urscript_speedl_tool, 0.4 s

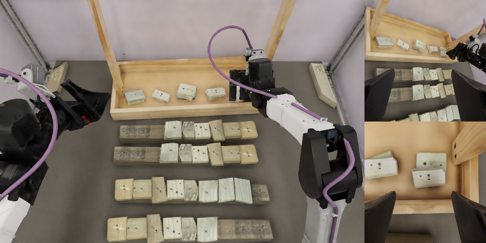R 213 779 579, -2 64 77, 100 -1 3, 83. L -216 539 377, 30 20 93, 81 -57 -14, 88. Camera 875, -1 86 51, 100 1 0

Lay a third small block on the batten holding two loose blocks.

speedl(in_tool([0.002, 0.001, 0.030, 0.00, -0.02, 0.00]), a=5) # right
rq_move(1) # right
speedl(in_tool([0.000, 0.000, 0.000, 0.00, 0.00, 0.00]), a=5) # left
rq_move(0) # left
